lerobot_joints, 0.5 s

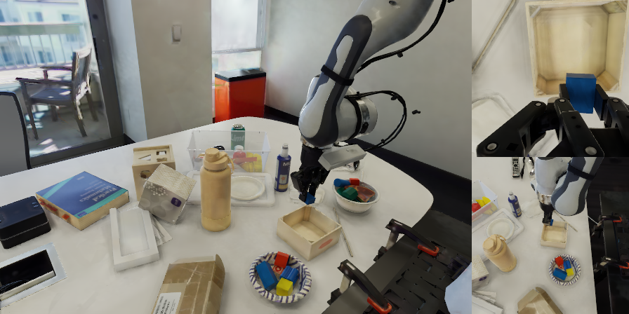R joints -18 28 3 -142 -2 169 -6, 448 -107 133, 0 2 -100, 15 99 2, 30. Camera 44 529 639, 66 -59 -47, -65 -76 2
{"j1.pos": -17.9, "j2.pos": 27.7, "j3.pos": 3.2, "j4.pos": -141.5, "j5.pos": -1.9, "j6.pos": 169.5, "j7.pos": -5.6, "grip.pos": 34}

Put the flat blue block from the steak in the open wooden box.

{"j1.pos": -13.6, "j2.pos": 36.1, "j3.pos": 0.6, "j4.pos": -138.6, "j5.pos": -3.6, "j6.pos": 174.9, "j7.pos": -5.1, "grip.pos": 0}
